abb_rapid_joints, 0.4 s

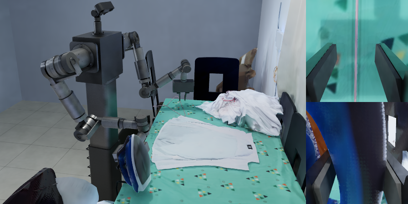R joints 109 -107 -81 -79 -103 82 99, 396 -550 124, 6 -99 -9, -96 -3 -28, 29. L joints -107 -99 80 -111 32 126 -88, 358 561 59, -9 23 -97, 91 41 1, 32. Camera 959 -1671 875, -33 88 -34, 94 35 0
T_ROB_R: MoveAbsJ [109.4,-106.7,-80.7,-78.6,-102.8,82.3,99.5], vmax, fine, tool0;
T_ROB_R: g_MoveTo 29.1;
T_ROB_L: MoveAbsJ [-107.2,-99.1,80.5,-111.1,32.1,126.4,-88.3], vmax, fine, tool0;
T_ROB_L: g_MoveTo 31.6;

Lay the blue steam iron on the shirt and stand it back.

T_ROB_R: MoveAbsJ [108.9,-102.7,-85.9,-77.0,-97.9,86.0,100.7], vmax, fine, tool0;
T_ROB_R: g_MoveTo 0.0;
T_ROB_L: MoveAbsJ [-106.1,-99.0,79.8,-110.2,31.2,124.4,-88.5], vmax, fine, tool0;
T_ROB_L: g_MoveTo 32.1;
